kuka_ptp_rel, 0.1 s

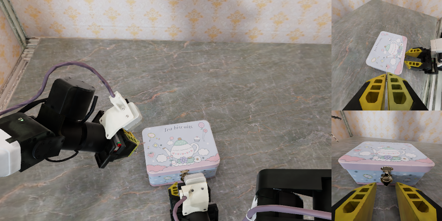R joints 80 109 21 54 62 29, 198 -34 38, 94 23 -27, 25 -97 4, 36. L joints -27 67 41 -20 24 19, 243 86 145, 35 -67 -66, -87 -49 4, 0. Camera -98 -19 697, 62 6 -78, 7 -100 -2

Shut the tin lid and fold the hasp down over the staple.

R: PTP_REL {A1 -0.24, A2 -3.76, A3 1.17, A4 -8.42, A5 -1.31, A6 2.89}
R: GRIP(36.3)
L: PTP_REL {A1 -1.73, A2 2.89, A3 1.28, A4 1.74, A5 -0.66, A6 -0.44}
L: GRIP(0.0)
